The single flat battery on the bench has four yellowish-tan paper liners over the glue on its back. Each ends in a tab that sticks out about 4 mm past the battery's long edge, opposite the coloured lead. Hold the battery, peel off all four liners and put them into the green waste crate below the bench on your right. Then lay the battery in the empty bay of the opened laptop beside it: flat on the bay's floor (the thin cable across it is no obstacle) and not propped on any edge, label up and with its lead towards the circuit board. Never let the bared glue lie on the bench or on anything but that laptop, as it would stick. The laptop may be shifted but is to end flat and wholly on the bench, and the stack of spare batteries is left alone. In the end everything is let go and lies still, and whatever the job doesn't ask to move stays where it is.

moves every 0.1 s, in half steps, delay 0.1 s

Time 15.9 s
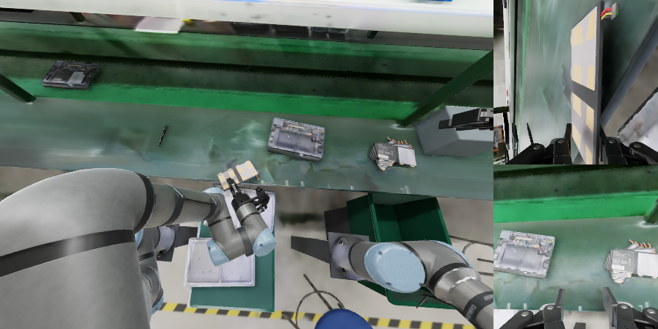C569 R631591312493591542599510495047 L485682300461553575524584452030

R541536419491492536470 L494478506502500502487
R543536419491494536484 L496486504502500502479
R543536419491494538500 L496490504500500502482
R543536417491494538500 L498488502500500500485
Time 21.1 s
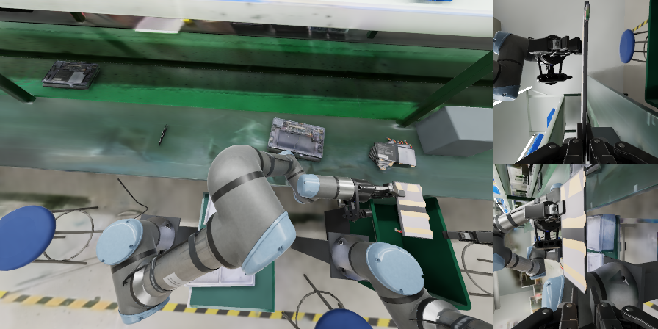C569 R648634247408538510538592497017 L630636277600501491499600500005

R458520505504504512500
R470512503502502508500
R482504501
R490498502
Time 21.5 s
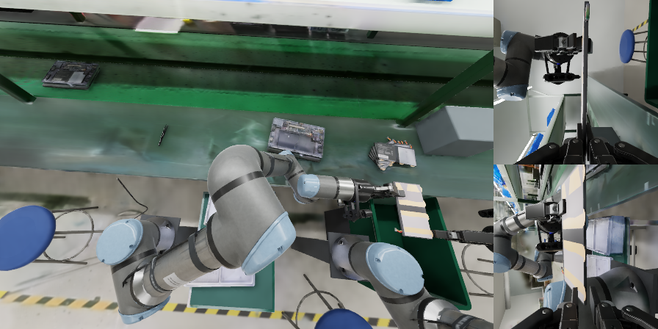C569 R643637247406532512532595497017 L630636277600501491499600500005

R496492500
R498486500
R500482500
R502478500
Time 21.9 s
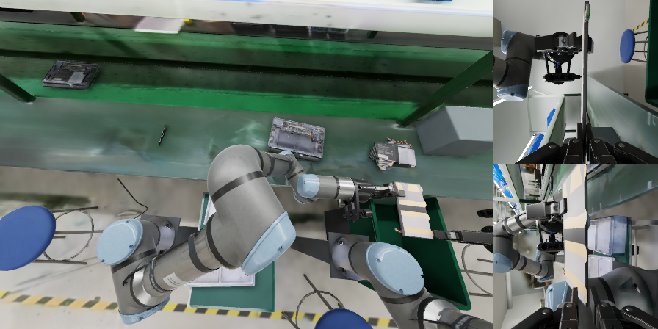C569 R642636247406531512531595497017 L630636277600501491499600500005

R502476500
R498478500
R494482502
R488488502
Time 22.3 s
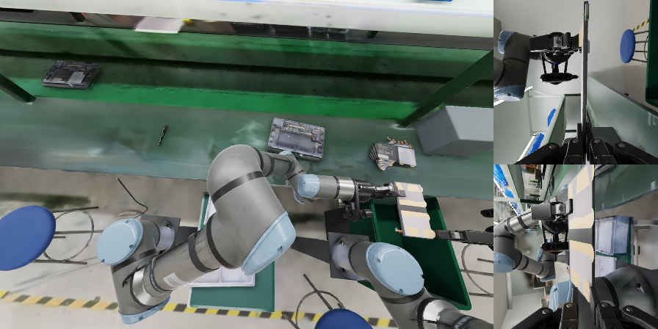C569 R643634247406531512531595497017 L630636277600500491500600500005

R482494503
R484498503
R486502502
R492506502500500500483
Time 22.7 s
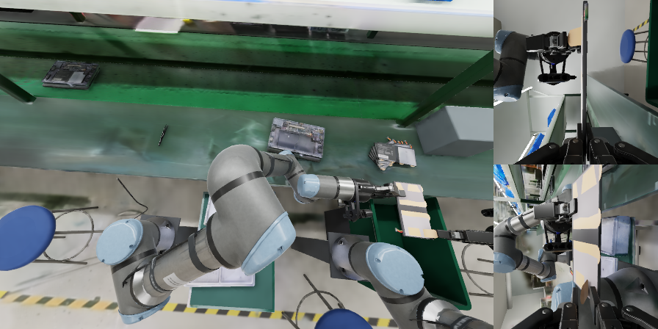C569 R641633247406531512531595498017 L630636277600500491500600500005

R496508500500500500483
R498508500500500500483
R500506500
hold
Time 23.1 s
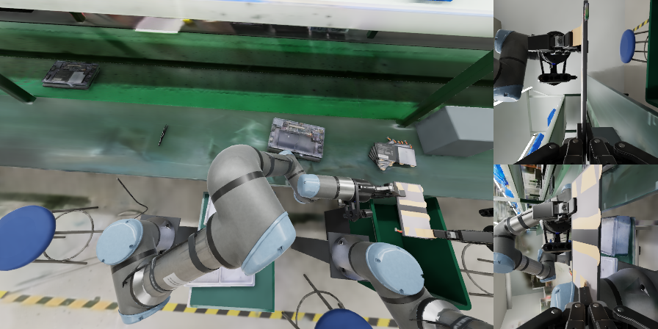C569 R640633248406532512532595498002 L630636277600500491500600500006

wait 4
R500490500
R500482500
R494472500
R488464502
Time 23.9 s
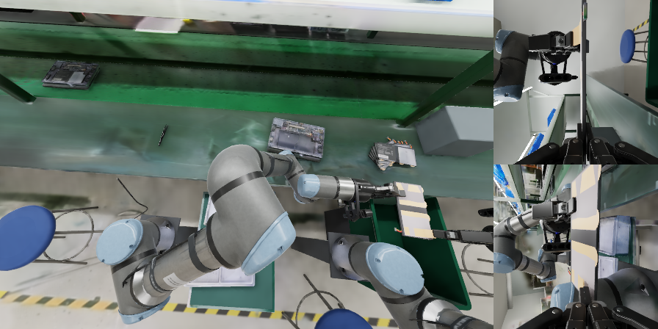C569 R640633247406531512531595498001 L630636277600500491500600500005

R478460503
R470458503
R474446503
R476434501
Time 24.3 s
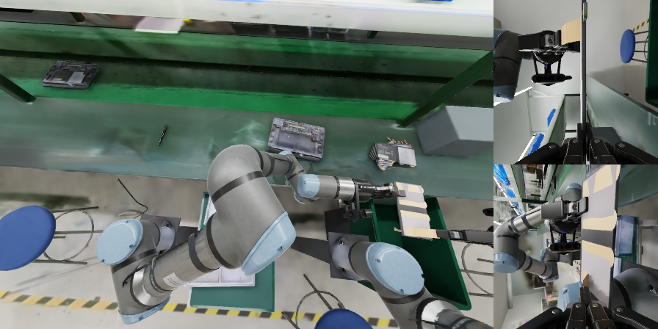C569 R638629248406531512531595498001 L630636277600500491500600500005

R516432497
R556432492
R613458486500500498499
R657486481500500496499
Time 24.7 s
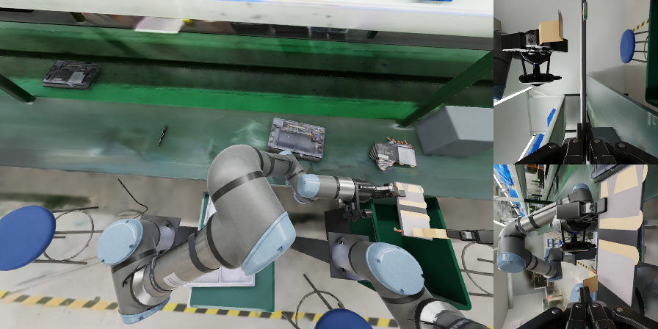C569 R639621247406531512531595497001 L630636277600501491500600500005

R671532486500500488499
R670572490499500478499
R648622499497498464499
R628662508494498454499
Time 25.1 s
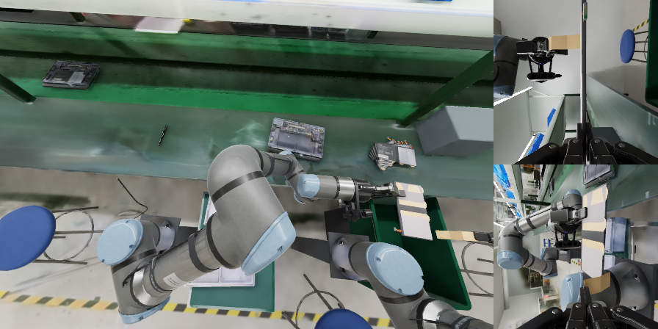C569 R658623246407535512535594497001 L630636277600501491499600500005

R610690516492498444499
R597708521492498440499
R589718525492498436499
R585720527492498436499
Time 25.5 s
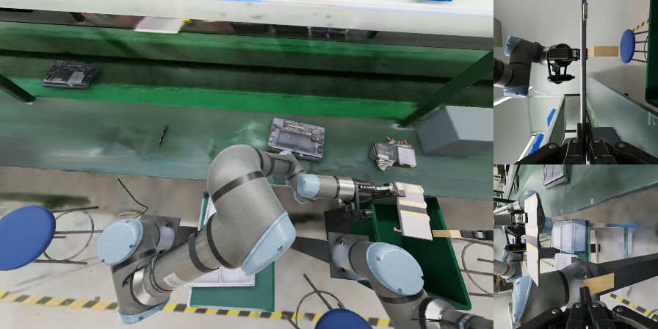C569 R672645247417555510555584495001 L630636277600500491500600500005

R581722527492498436499
R579724525492500438499
R573724520492500440499
R567726518494500444499
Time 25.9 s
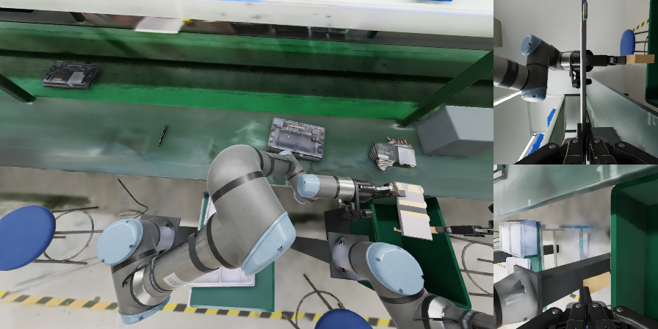C569 R682673250434575507575566493001 L630636277600500491500600500005

R560726512494500448499
R552728508496500452499
R544728501495500458499
R538730497495500460499
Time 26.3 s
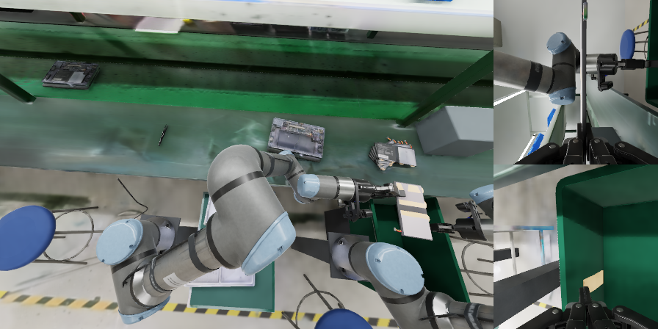C569 R690701252453588505588547492001 L630636277600500491500600500005

R532730493495500464499
R526732491497500466499
R522728489497500470499
R520722489497500472499
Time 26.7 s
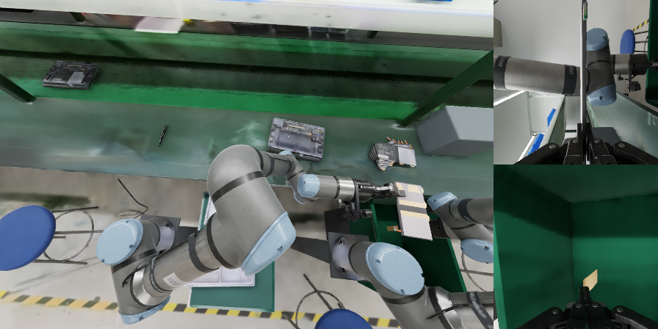C569 R694729252467594503594533491001 L630636277600501491500600500005

R516698491499500478499
R512676492499500482499
R508624496498500488499
R504580498500500492499
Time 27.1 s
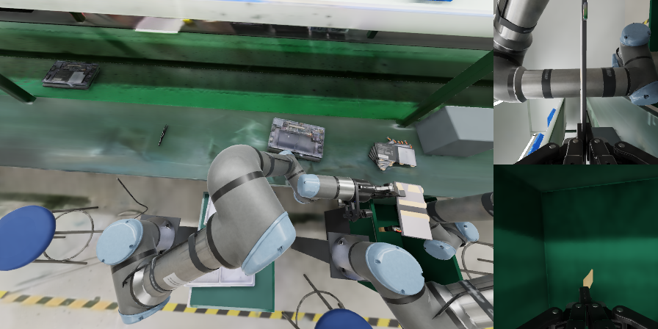C569 R696753250477597502597523491001 L630636277600501491500600500005

R504544500
R502522500
R504510502
R502504502
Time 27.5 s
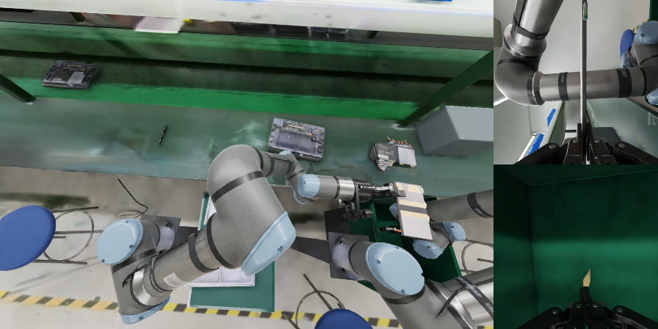C569 R696761250479598502597521491001 L630636277600501491500600500005

hold
hold
hold
hold
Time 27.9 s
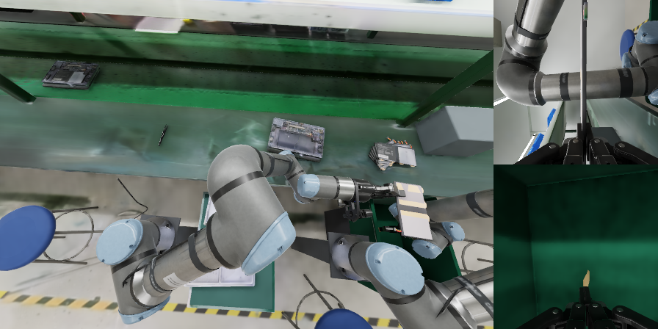C569 R697761250479598502597521491001 L630636277600501491500600500005

hold
R500496500500500502516
R500494500500500502516
R498458502500500504516
R494424502500500508516
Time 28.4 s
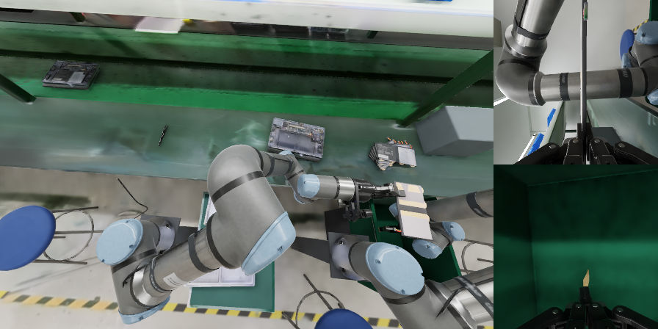C569 R696761250479598502597521491008 L630636277600501491500600500005

R490374504502500514500
R484336505501500520500
R480308507503500522500
R478292507503500524500
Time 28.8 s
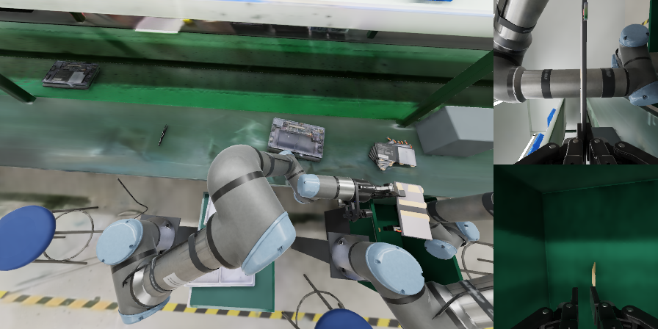C569 R696748251474597503596526491017 L630636277600501491500600500005

R474284507503500526500
R472282507503500528500
R466280507503500530500
R462280509503500534500
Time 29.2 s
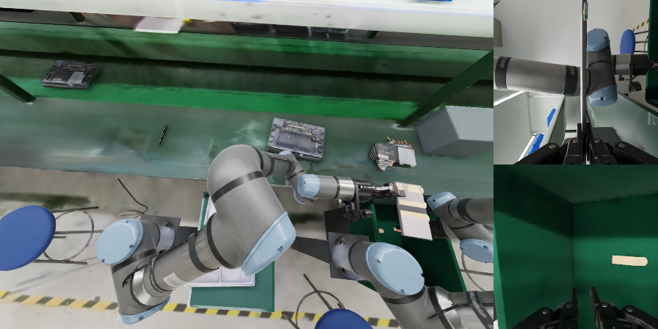C569 R693723252464593504593537491017 L630636277600501491500600500005

R454282508505500538500
R446284508505500542500
R436286510506502546500
R428286510506502550500
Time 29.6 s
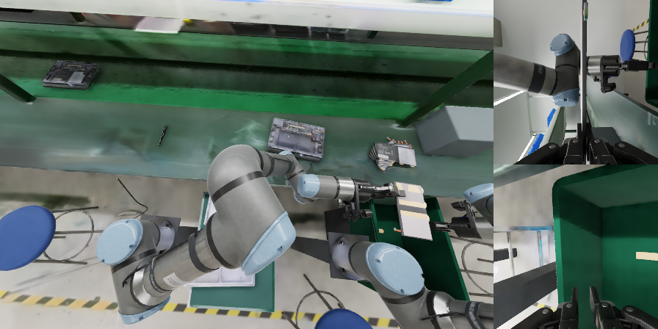C569 R688697254450586505586551492017 L630636277600501491500600500005

R418288511508502556500
R412290511508502560500
R406292513510502562500
R404292513510504564500
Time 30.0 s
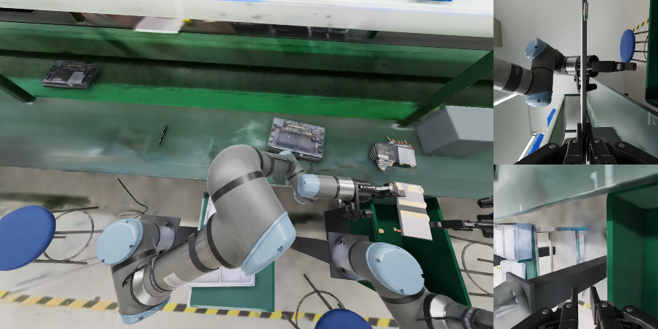C569 R678671255431572507572569493017 L630636277600501491500600500005

R404304513510504562500
R404314513508504560500
R406348513506502550500
R406378513507502540500
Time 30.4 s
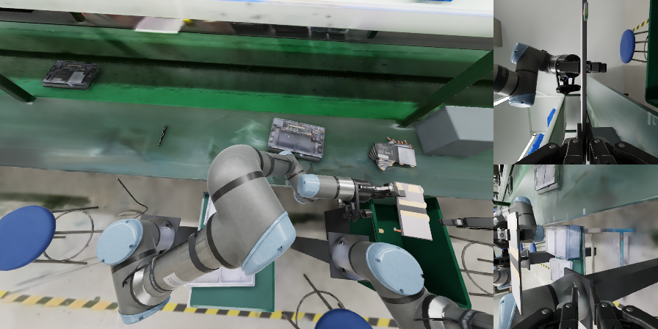C569 R666648256415551511551586495017 L630636277600501491500600500005

R407420515505502526500
R409452515503502516500
R430476510502500508500
R452490506
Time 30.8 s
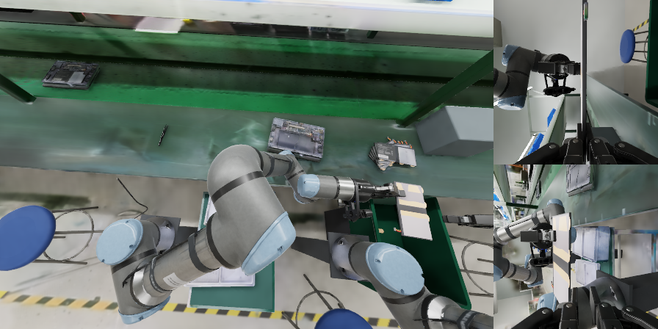C569 R655636258409540512539592497017 L630636277600501491500600500005

R472496503
R486500502
R494502500
hold
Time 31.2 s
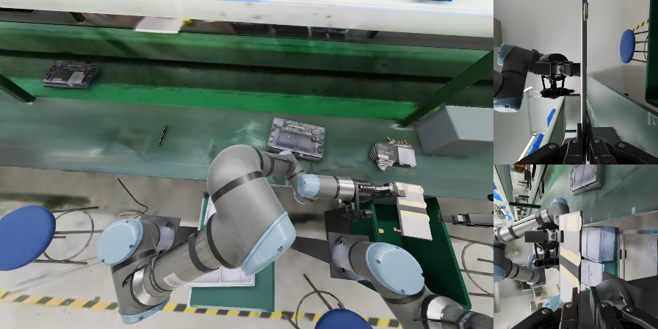C569 R651635258408538512538592497017 L630636277600501491500600500005

hold
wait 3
R480506499498506508500
R456510497498510514500
R450510498498510514500
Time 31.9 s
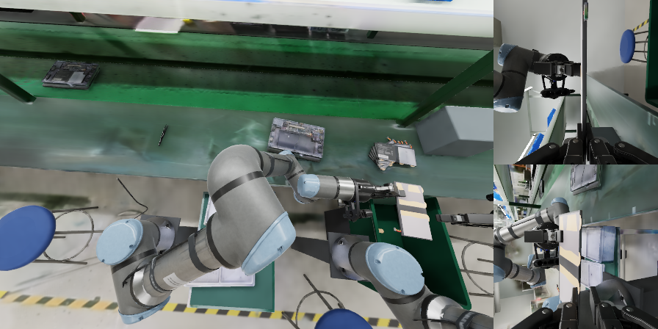C569 R650635258408538512538593497017 L630636277600501491500600500005

R450508500498508512500
R464504501500506506500
R478500501
R488494502
